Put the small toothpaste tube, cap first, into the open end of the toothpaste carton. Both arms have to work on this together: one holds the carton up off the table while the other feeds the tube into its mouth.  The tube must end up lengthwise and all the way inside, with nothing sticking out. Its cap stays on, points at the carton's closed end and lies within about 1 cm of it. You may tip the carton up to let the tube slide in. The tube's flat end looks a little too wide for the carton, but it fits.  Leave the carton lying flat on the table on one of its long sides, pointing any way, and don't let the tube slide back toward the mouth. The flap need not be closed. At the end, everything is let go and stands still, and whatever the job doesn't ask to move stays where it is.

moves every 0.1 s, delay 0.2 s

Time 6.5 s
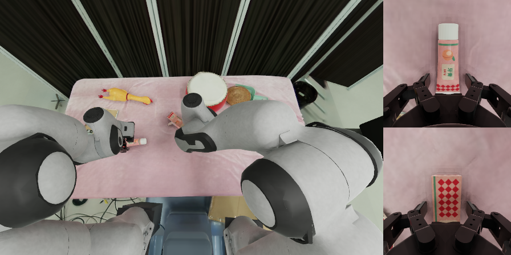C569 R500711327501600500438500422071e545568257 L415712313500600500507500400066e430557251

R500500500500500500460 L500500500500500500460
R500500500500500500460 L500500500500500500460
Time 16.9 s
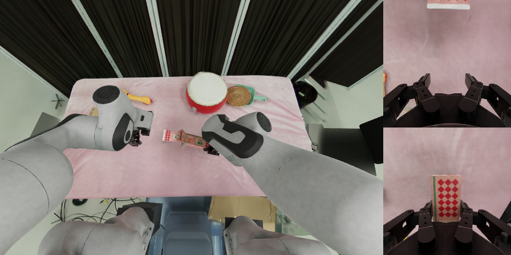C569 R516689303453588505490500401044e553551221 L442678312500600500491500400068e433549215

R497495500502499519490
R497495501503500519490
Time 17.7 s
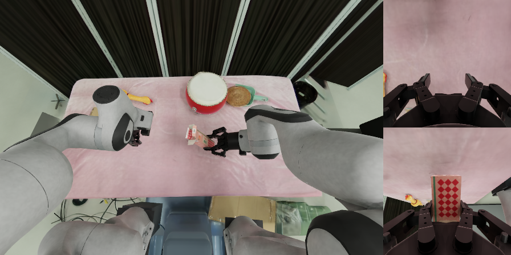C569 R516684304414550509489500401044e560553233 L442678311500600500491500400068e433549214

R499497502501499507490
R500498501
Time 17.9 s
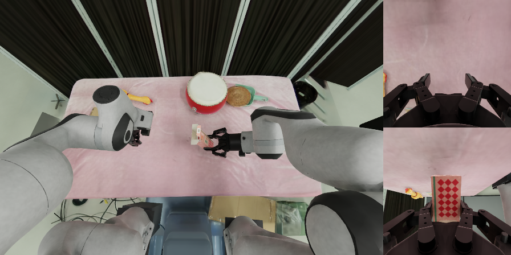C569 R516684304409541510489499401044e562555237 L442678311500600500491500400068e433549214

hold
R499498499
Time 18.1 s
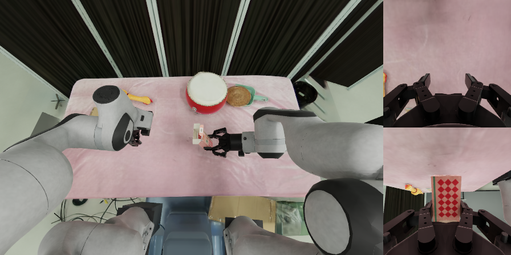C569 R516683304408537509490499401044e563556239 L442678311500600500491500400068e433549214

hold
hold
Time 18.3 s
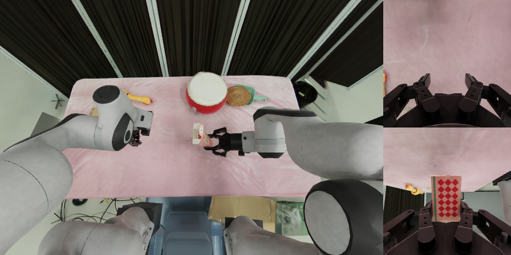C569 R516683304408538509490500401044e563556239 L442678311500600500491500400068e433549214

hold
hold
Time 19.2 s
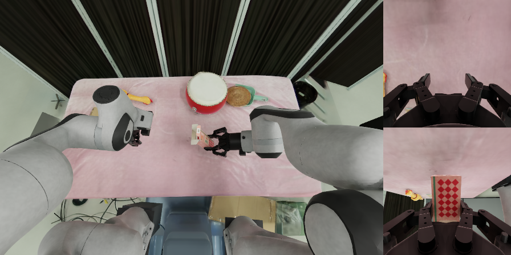C569 R516685304413548509490500400044e561554236 L442678311500600500491500400068e433549214

R501514500498500480490
R500514499498500480490
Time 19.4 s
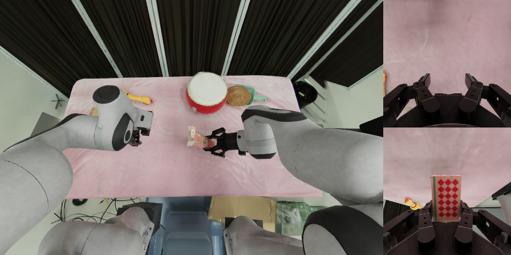C569 R516688304420559508490500401044e559553232 L442678311500600500491500400068e433549214

R501515499497500481490
R502515500498501481490
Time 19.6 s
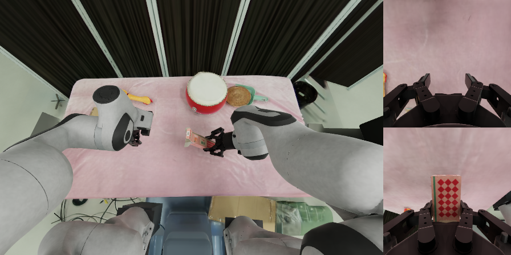C569 R516691304429570507490500401044e556553230 L442678311500600500491500400068e433549214

R501514500498500480490
R501515500498500480490
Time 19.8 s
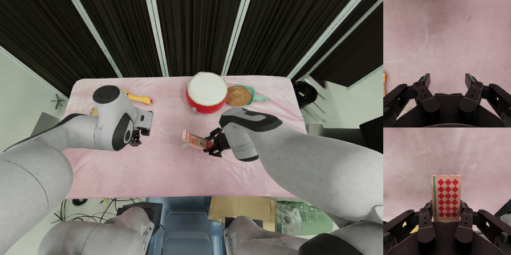C569 R517694304440580506490500401044e554552229 L442678311500600500491500400068e433549214

R500515500497500480490
R502516501497500480490
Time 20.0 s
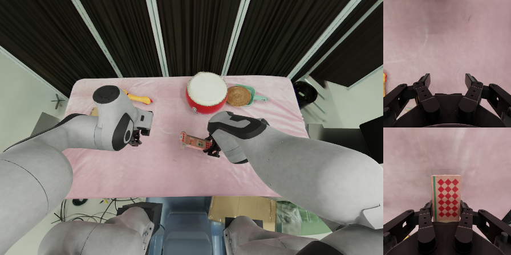C569 R517697304452587506490501401044e552553229 L442678311500600500491500400068e433549214

R502515501498500480490
R502514501498500480490
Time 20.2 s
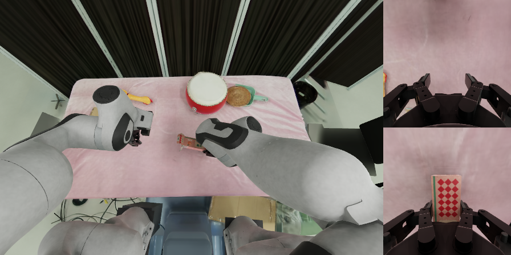C569 R517700303465593504490500401044e551553231 L442678311500600500491500400068e433549214

R503514500498500480490
R503509502499500487490
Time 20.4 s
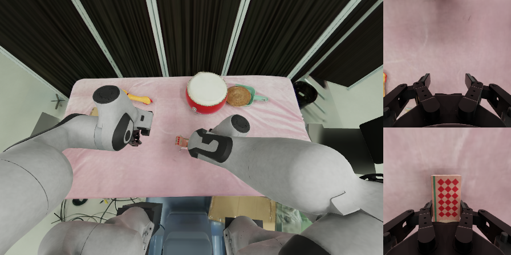C569 R517703303478597502490500400044e549554233 L442678311500600500491500400068e433549214

R502507502499500490490
R501507502499501490490
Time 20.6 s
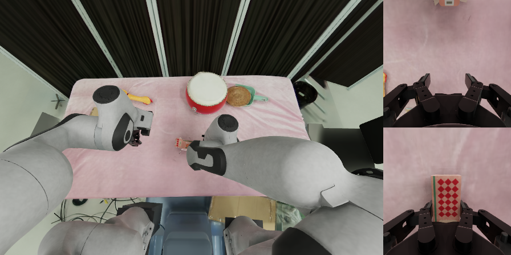C569 R518705303489599501490500400044e548555235 L442678311500600500491500400068e433549214

R501508501499500492490
R498509502
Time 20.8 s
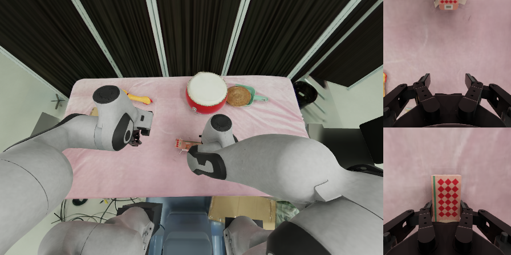C569 R518706303496600500490500401044e547556236 L442678311500600500491500400068e433549214

R501508502
R500507502
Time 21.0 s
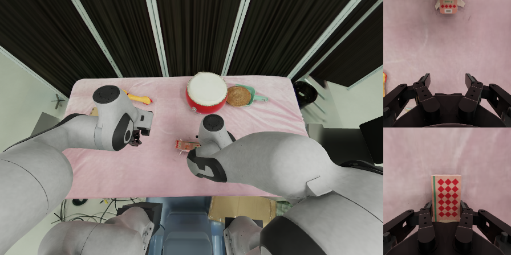C569 R518708303501600500490500400044e546556238 L442678311500600500491500400068e433549214

R499507501
R498505501
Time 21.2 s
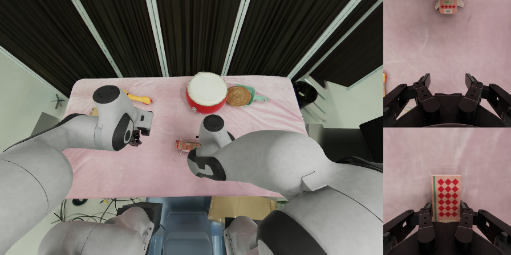C569 R518709303501600500490500401044e545557239 L442678311500600500491500400068e433549214

R498502501
R499501501
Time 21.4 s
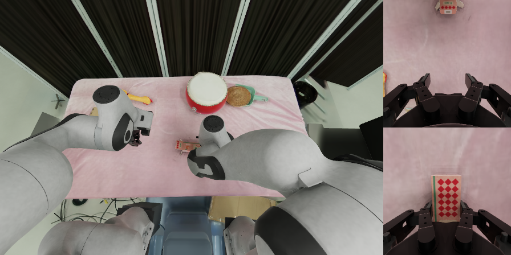C569 R518710303501600500490500400044e545558240 L442678311500600500491500400068e433549214

hold
hold
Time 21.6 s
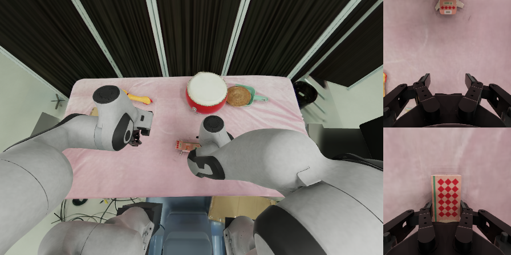C569 R518711303501600500490500400044e545558240 L442678311500600500491500400068e433549214

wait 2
R499501501500500501528
R499500500500500501528
R499500500500500500528
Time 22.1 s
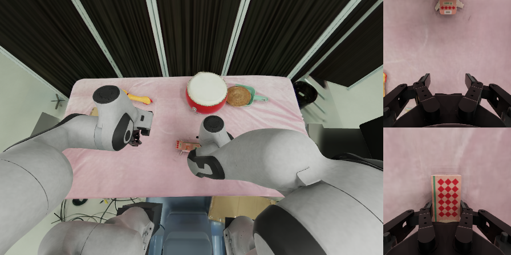C569 R518711304501600500490500400044e545558241 L442678311500600500491500400068e433549214

R500500500500500500521
R500500500500500500512
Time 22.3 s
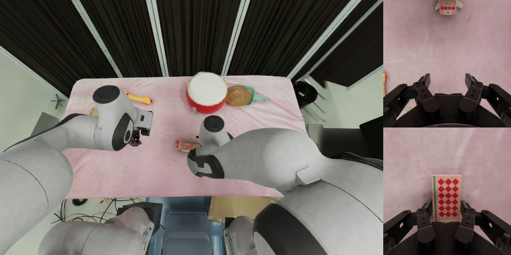C569 R518711304500600500490500400056e545558241 L442678311500600500491500400068e433549214

hold
hold
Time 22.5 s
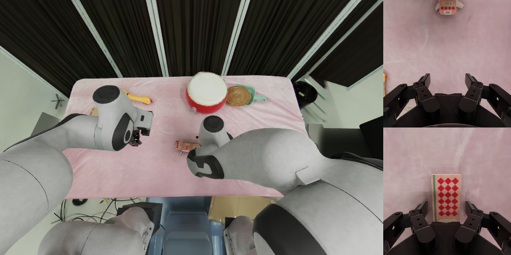C569 R518711304500600500490500400071e545558241 L442678311500600500491500400068e433549214

hold
hold
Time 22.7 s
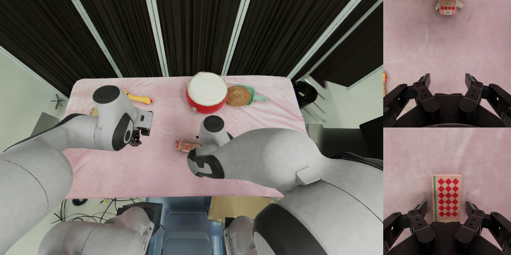C569 R518711304500600500490500400072e545558241 L442678311500600500491500400068e433549214

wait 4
R500486500
R500472500
R500453499
R501447497
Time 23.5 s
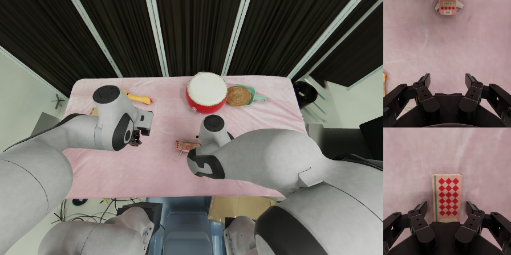C569 R518708304500600500490500400072e546557238 L442678311500600500491500400068e433549214

R501454498
R501463499
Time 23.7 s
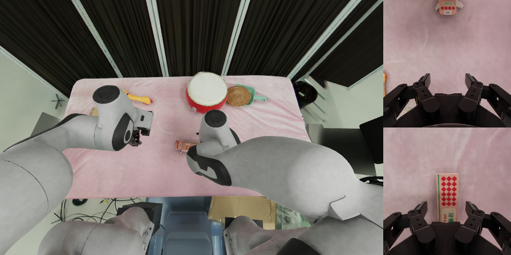C569 R518698304500600500490500400072e549553230 L442678311500600500491500400068e433549214

R500484500
R500496500
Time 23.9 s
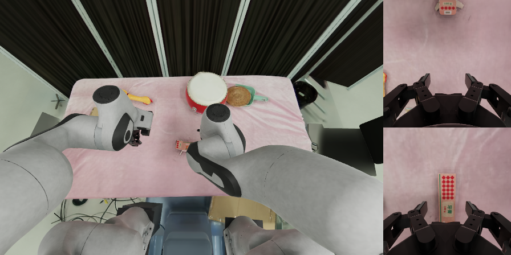C569 R518688304500600500490500400072e552551221 L442678311500600500491500400068e433549214

R500503499
hold
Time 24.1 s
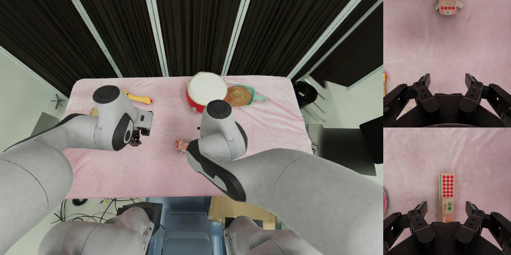C569 R518685304500600500490500400072e553550219 L442678311500600500491500400068e433549214

hold
hold
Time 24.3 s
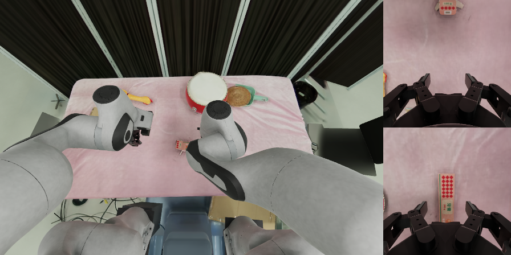C569 R518686304500600500490500400072e553550219 L442678311500600500491500400068e433549214

hold
hold
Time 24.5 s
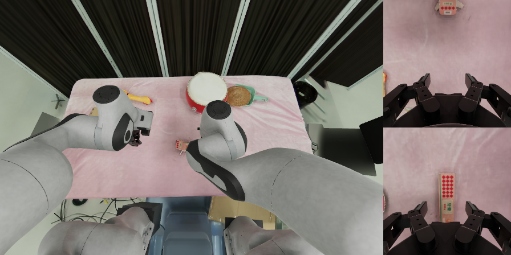C569 R518686304500600500490500400072e553550219 L442678311500600500491500400068e433549214

hold
hold
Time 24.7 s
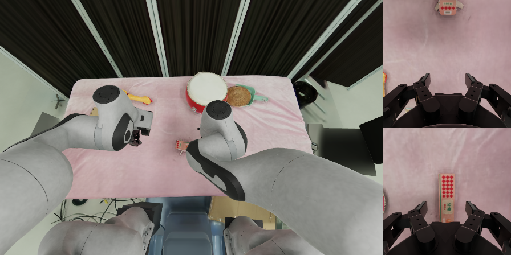C569 R518686304500600500490500400072e553550219 L442678311500600500491500400068e433549214

hold
hold
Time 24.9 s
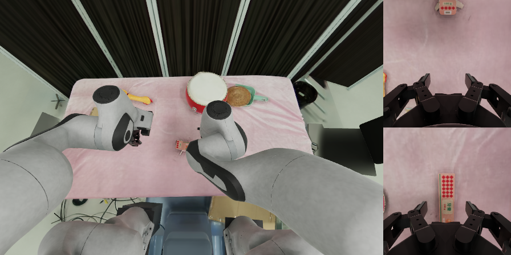C569 R518686304500600500490500400072e553550219 L442678311500600500491500400068e433549214

hold
hold
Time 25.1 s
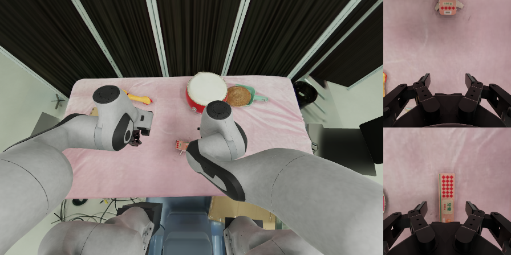C569 R518686304500600500490500400072e553550219 L442678311500600500491500400068e433549214

hold
hold
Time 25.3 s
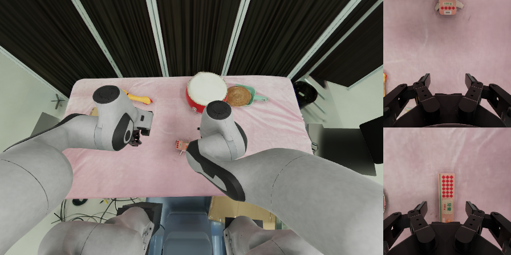C569 R518686304500600500490500400072e553550219 L442678311500600500491500400068e433549214

hold
hold
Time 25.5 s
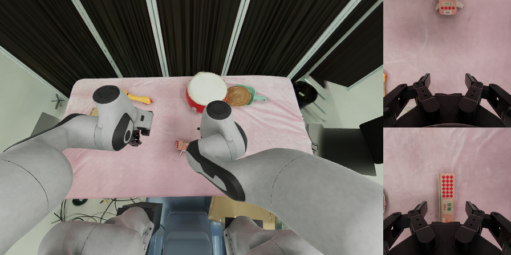C569 R518686304500600500490500400072e553550219 L442678311500600500491500400068e433549214

done
